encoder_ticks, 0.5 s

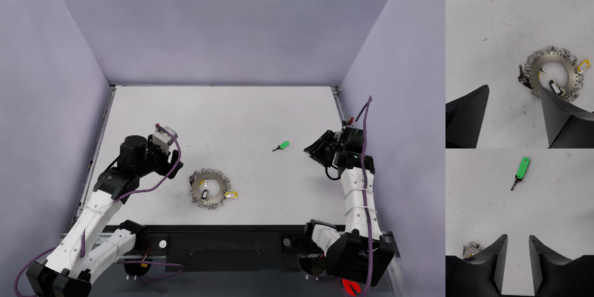R joints -15 61 51 -39 -18 29, 282 -309 179, 69 13 -71, -40 -75 -53, 29. L joints -21 48 46 -31 14 6, 242 173 210, 68 -51 -53, -59 -81 2, 67. Camera -163 4 964, 51 0 -86, -1 -100 0
1877,2740,2631,1606,1845,2381,29,1803,2595,2569,1699,2205,2122,67

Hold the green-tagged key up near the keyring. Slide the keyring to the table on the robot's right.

2009,2879,2727,1542,2035,2576,29,1731,2755,2680,1601,2239,2364,66
